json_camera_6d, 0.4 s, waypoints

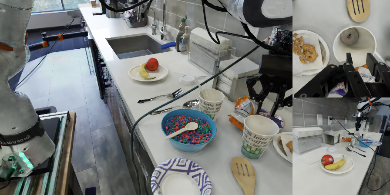R 323 35 516, 4 84 55, -90 -21 37, 30. Camera 485, -4 -84 -55
{"arm": {"position": [0.323, 0.035, 0.516], "rotation": [-0.426, 0.508, -0.749, -0.904, -0.206, 0.375], "gripper": 0.030}}

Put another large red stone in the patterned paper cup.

{"arm": {"position": [0.316, 0.003, 0.511], "rotation": [-0.435, 0.503, -0.747, -0.900, -0.214, 0.380], "gripper": 0.030}}
